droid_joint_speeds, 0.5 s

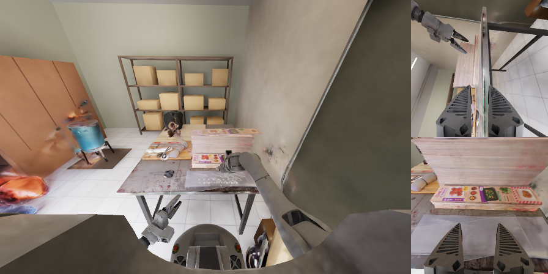R joints -69 -7 -16 -98 44 -65 -40, 401 -126 108, 65 2 -76, 2 -100 -1, 103. L joints 95 27 22 -54 76 -20 50, 225 183 18, 88 -46 -8, -10 -2 -99, 50. Base. Camera -237 23 718, 88 -1 -47, -1 -100 1

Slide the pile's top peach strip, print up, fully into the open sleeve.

[0.00, -0.02, 0.04, -0.03, 0.03, -0.03, -0.02, 0.14, 0.00, 0.00, 0.00, 0.00, 0.00, 0.00, 0.00, 0.58, 0.000, 0.000, 0.000]
